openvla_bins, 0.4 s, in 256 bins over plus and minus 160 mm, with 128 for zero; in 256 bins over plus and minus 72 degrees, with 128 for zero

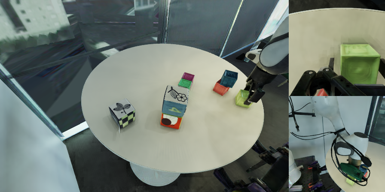R 463 8 635, 1 69 72, -37 68 -64, 75. Camera 504, -1 -69 -72

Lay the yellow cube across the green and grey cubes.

128 127 127 127 128 128 48
